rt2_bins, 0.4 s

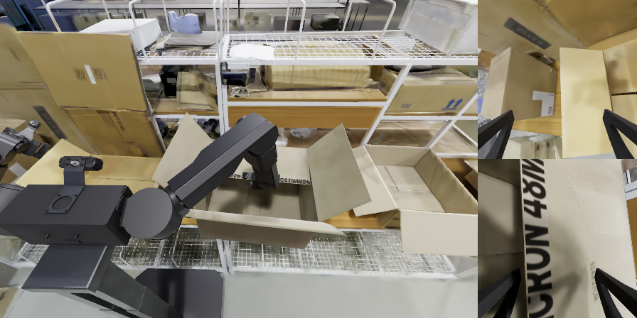R 398 -483 233, 69 42 -59, 69 -15 71, 81. L 388 484 436, 68 43 -60, -6 -78 -63, 99. Camera -268 -427 1014, 70 2 -71, 2 -100 -1

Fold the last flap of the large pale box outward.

0 131 128 160 129 127 128 47 128 128 128 128 128 128 0
